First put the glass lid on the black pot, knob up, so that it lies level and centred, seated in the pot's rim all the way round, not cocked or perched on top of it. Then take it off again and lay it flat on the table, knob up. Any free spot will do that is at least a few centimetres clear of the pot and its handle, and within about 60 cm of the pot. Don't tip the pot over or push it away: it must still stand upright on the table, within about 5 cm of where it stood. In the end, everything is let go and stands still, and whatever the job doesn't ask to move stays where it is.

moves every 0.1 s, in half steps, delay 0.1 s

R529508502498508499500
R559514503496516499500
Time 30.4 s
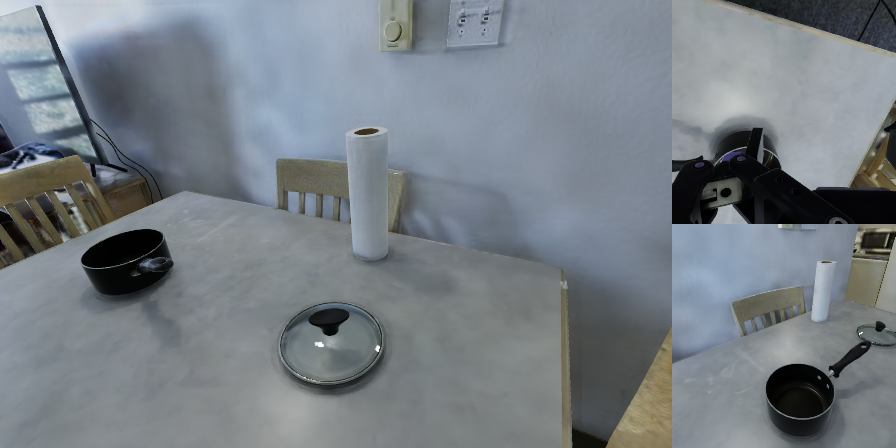C528 R349524341482596520406477524088e356449208

R573518504496520500500
R590524506494524498500
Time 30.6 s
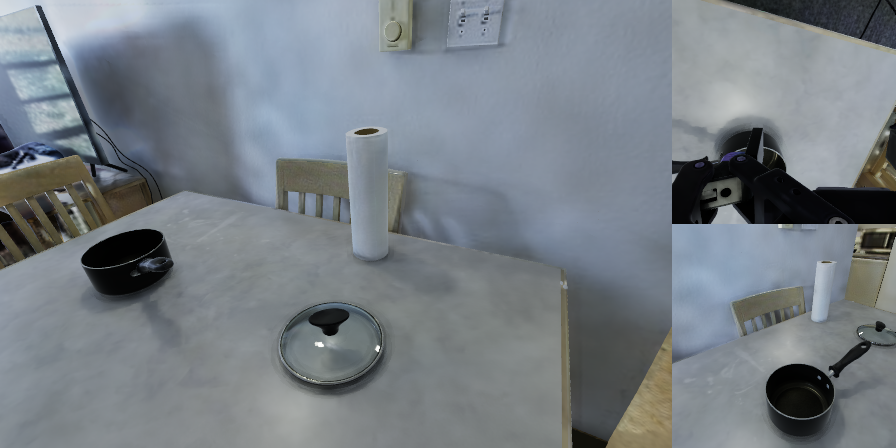C528 R352525341482596520407477527088e355448208

R596526506494524498500
R602528507494524498500
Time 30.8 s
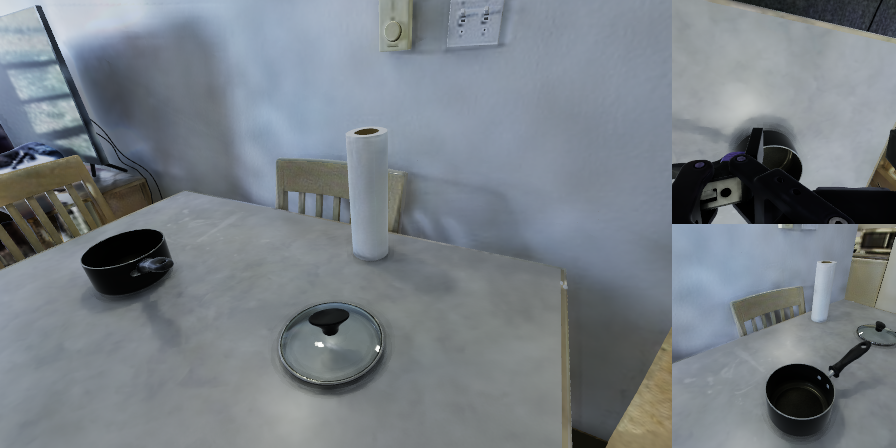C528 R358527341483597519408477533088e354448210

R579524506496520499500
R581526507496518499495
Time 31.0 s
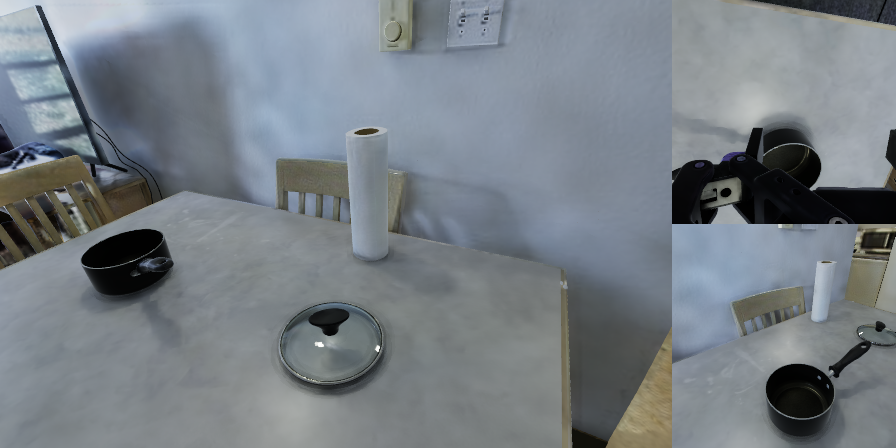C528 R365528341484597519410478538088e353447212

R584528508497520497495
R597530509495522496500
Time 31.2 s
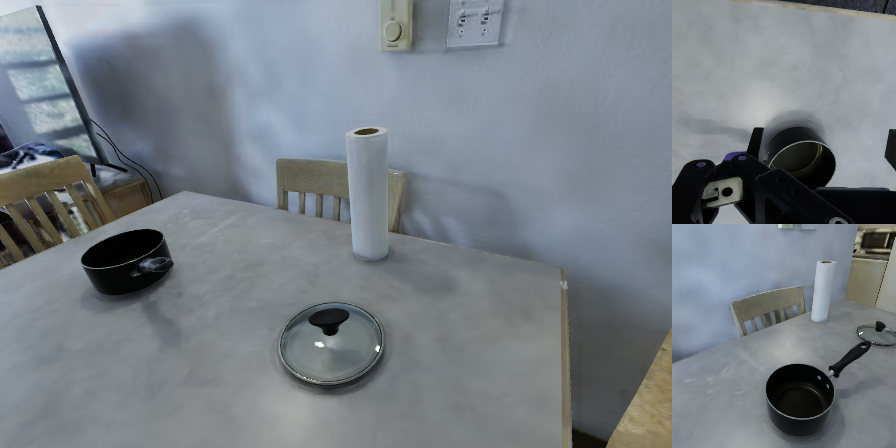C528 R370530341485597518412478542085e352446214

R581524507497518497500
R583526508497518497500
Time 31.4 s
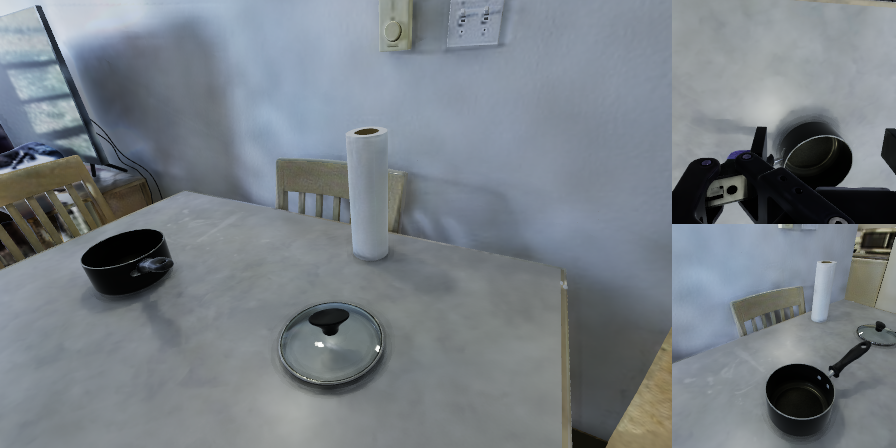C528 R376532342486597518414479547083e352444216

R586526511497518497500
R596528511495522496500
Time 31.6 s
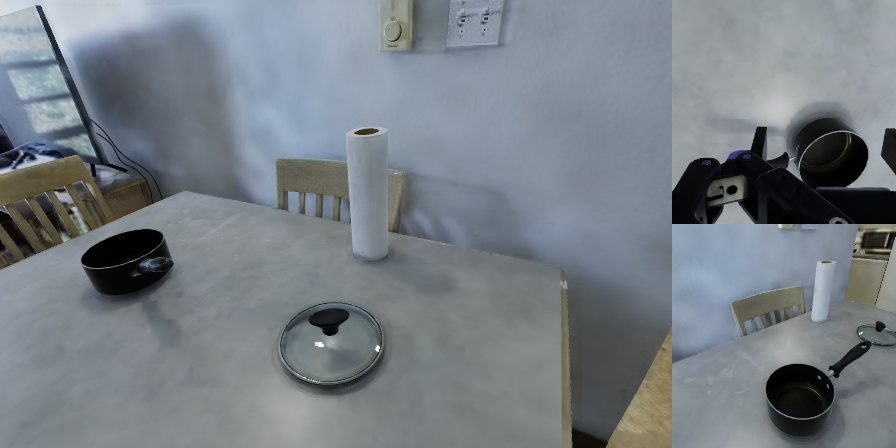C528 R381534342487598518416480551083e352443219

R580522509495518496500
R583522512494518498500
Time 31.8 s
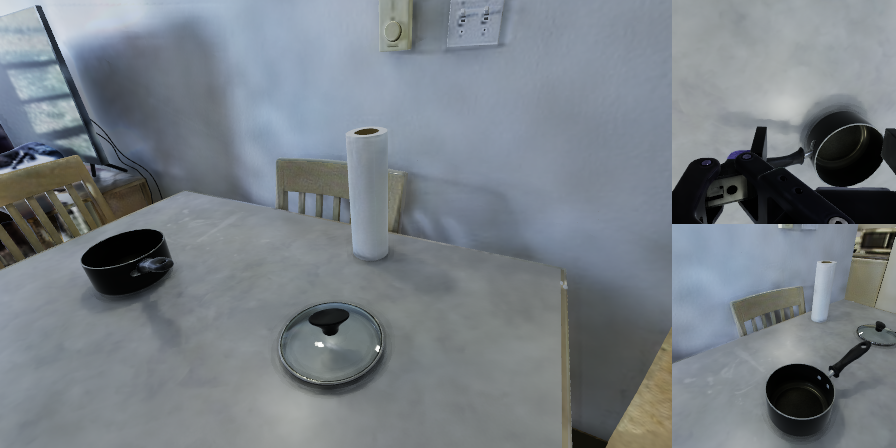C528 R387536342488598517419481555083e352442222

R587522514494520498500
R598526513494522498500
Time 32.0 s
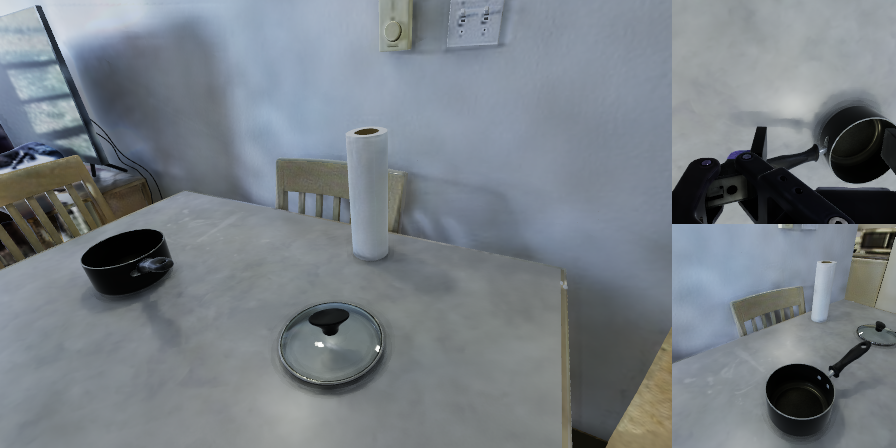C528 R392538342489598516421481558083e353441225

R581522511496518499500
R585524513494518498495
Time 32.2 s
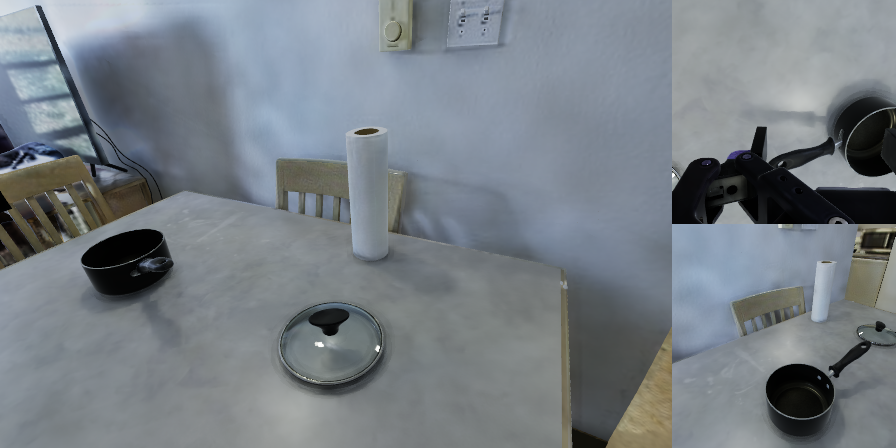C528 R398540342490598516424482562083e354439229

R589526514495520496495
R598530513495522496500
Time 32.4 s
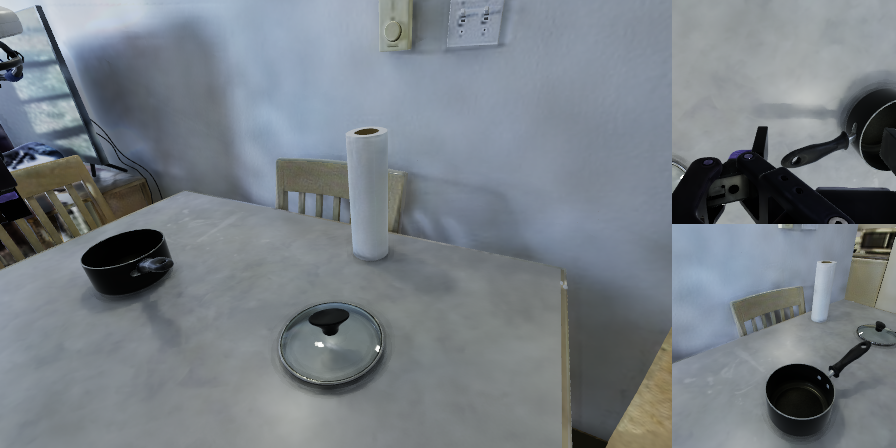C528 R403542343490598515426483565079e356438233

R581524511495518496500
R584526510494520498500
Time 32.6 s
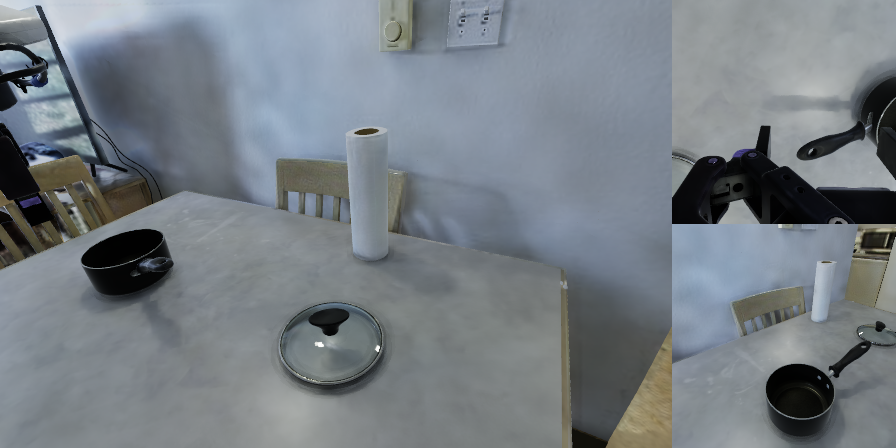C528 R409544343492599515429484569078e357437237

R589528512494520498500
R598532513494524498500
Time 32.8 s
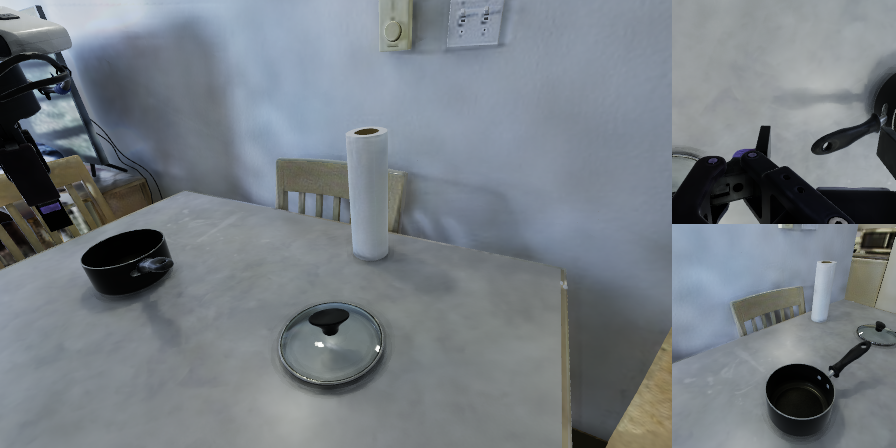C528 R414546343492599514432484572078e360436240

R583526512494518498500
R586530511494518498500
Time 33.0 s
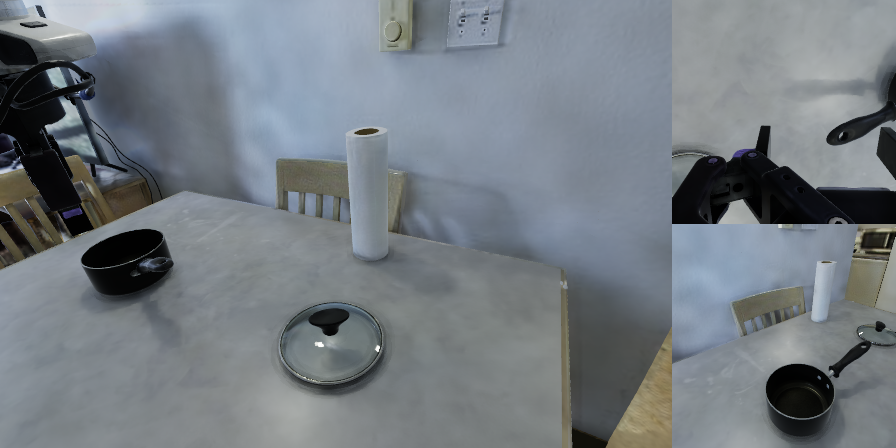C528 R420548344493599513436485576078e362436244

R589530512495520496500
R598534512493522495500
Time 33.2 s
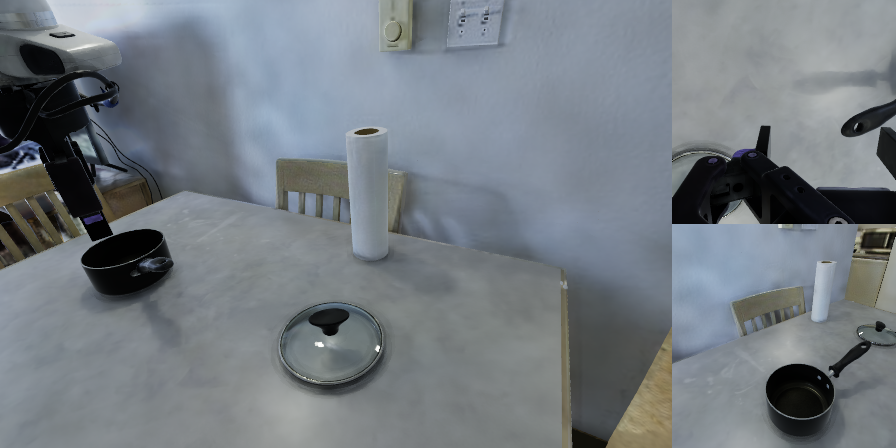C528 R425550344493599512439486578078e365436248

R582528510495518496500
R584530510494520498500
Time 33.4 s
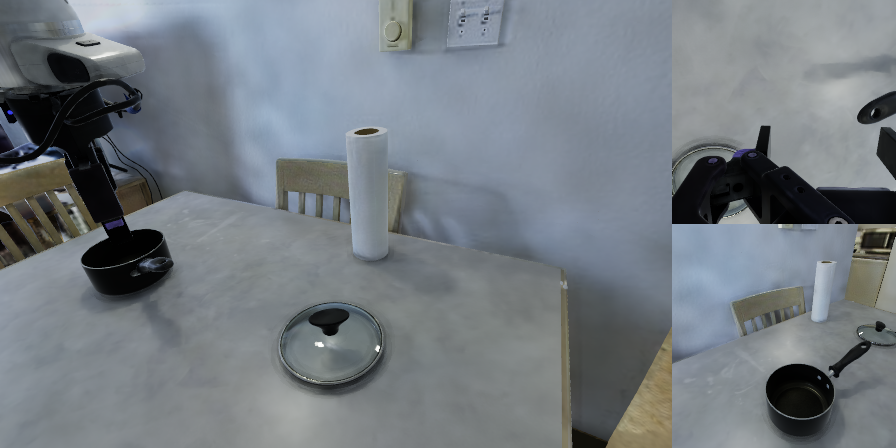C528 R431553345494599512443487581078e368436252

R588532510494520498500
R599536510493522495500
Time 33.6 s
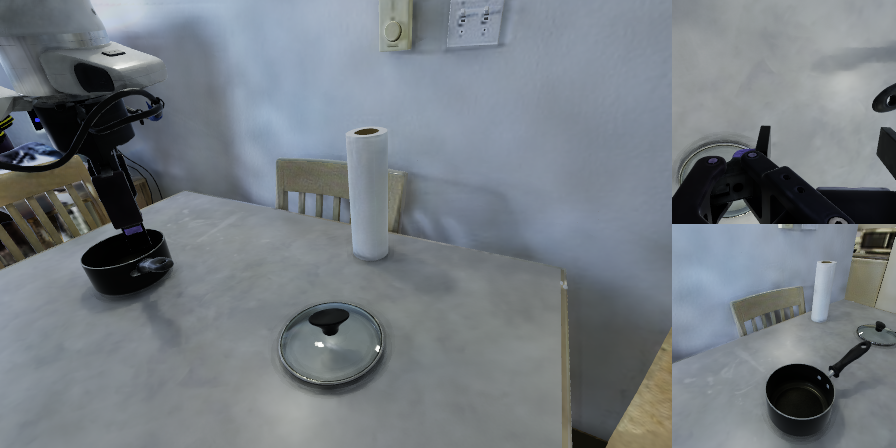C528 R435555345495599511447488584078e371436256

R584530508495518496500
R586534511495520496494
